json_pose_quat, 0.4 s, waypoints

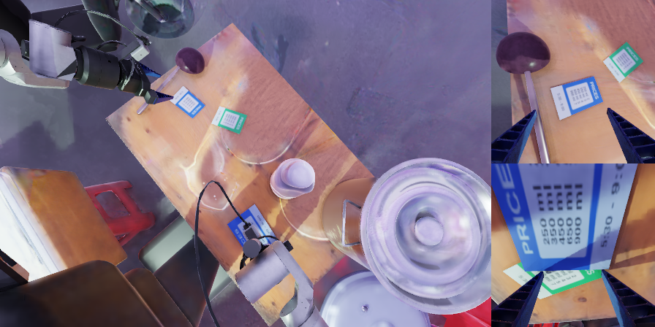R 233 -142 15, -2 -15 -99, 99 -11 0, 81. L 335 498 109, 59 -24 -77, -16 -97 17, 97. Camera 306 74 761, 9 9 -99, 75 -66 1
{"right": {"position": [0.233, -0.142, 0.015], "rotation": [0.051, 0.742, 0.666, -0.058], "gripper": 0.081}, "left": {"position": [0.335, 0.498, 0.109], "rotation": [0.109, 0.940, -0.050, 0.319], "gripper": 0.097}}

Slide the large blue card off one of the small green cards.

{"right": {"position": [0.236, -0.130, 0.015], "rotation": [0.052, 0.731, 0.678, -0.060], "gripper": 0.080}, "left": {"gripper": 0.098}}
